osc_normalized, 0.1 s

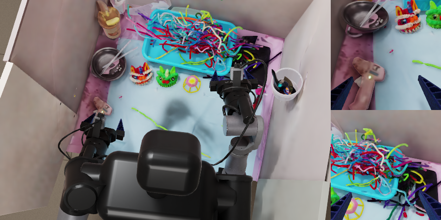R 436 -216 234, 81 14 -57, 16 -99 -1, 103. L 237 232 99, 80 -9 -60, -13 -99 -2, 103. Camera 43 -17 1706, 15 2 -99, 10 -99 0

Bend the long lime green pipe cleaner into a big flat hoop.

[-0.027, 0.004, -0.037, -0.027, 0.029, 0.016, -1.00, 0.000, 0.000, 0.000, 0.000, 0.000, 0.000, -1.00]
